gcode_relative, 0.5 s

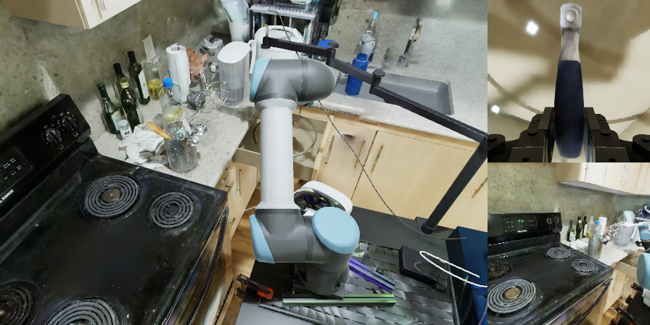R 728 245 176, 18 -37 -91, 90 43 1, 18. Camera -482 92 1109, 68 20 -71, 28 -96 0

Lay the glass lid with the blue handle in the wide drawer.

G91 G1 X2.8 Y10.1 Z-32.6 A2.1 B1.1 C-1.6 S0.0
